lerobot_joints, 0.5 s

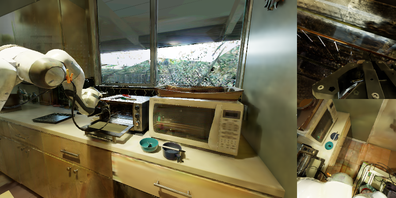R joints -26 28 47 -106 -106 149 77, 755 189 150, 82 -8 -56, -14 93 -34, 3. Camera 33 -602 431, 86 49 -17, 49 -87 0
{"j1.pos": -26.0, "j2.pos": 27.9, "j3.pos": 46.6, "j4.pos": -105.9, "j5.pos": -105.7, "j6.pos": 149.4, "j7.pos": 77.4, "grip.pos": 4}

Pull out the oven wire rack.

{"j1.pos": -31.9, "j2.pos": 9.9, "j3.pos": 48.8, "j4.pos": -123.0, "j5.pos": -94.7, "j6.pos": 155.6, "j7.pos": 78.3, "grip.pos": 0}
